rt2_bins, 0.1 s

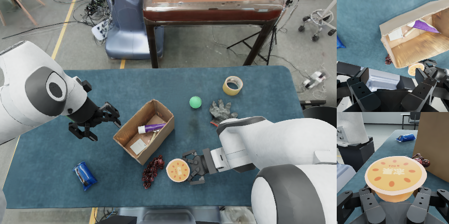R 306 -59 51, -27 89 -37, 96 29 0, 60. L 396 198 274, -21 -33 -92, 51 -84 18, 82. Camera 225 -29 847, 40 4 -91, 6 -100 -2

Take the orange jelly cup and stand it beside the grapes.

0 128 128 126 129 128 128 193 128 128 128 128 128 128 8
